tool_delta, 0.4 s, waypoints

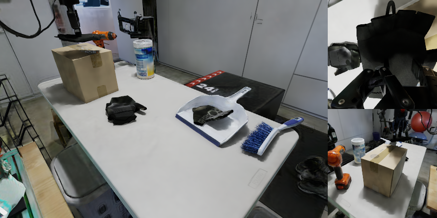R -372 140 829, 4 100 -1, -32 2 95, 42. Camera 434, -2 54 84, 100 3 0

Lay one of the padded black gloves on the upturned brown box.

R521574499499504476460
